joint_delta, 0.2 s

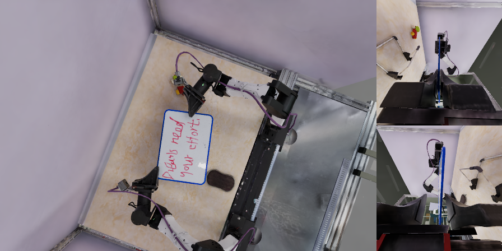R joints -7 110 67 43 -78 87, 424 -182 246, 32 95 0, 2 -1 -100, 51. L joints -5 124 84 40 69 -90, 481 91 235, 27 -96 -1, 2 0 100, 5. Camera 404 -98 1126, 1 -4 -100, -94 -35 0

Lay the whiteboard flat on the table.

R507505504488512497457 L501500503497503502495
